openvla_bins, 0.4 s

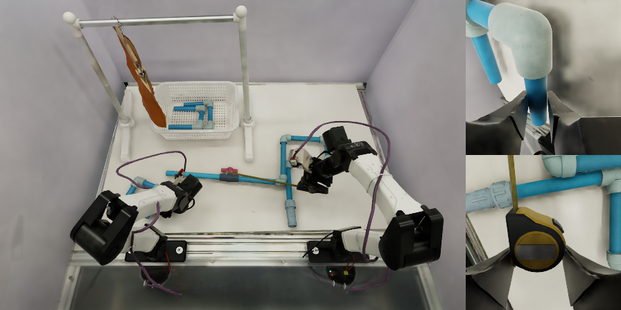R 269 97 923, -44 37 82, 21 -84 50, 54. L -292 189 977, -59 4 81, 67 59 46, 21. Camera 967, 0 -49 -87

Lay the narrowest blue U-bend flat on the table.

128 128 128 128 128 128 89 126 124 124 127 128 129 111
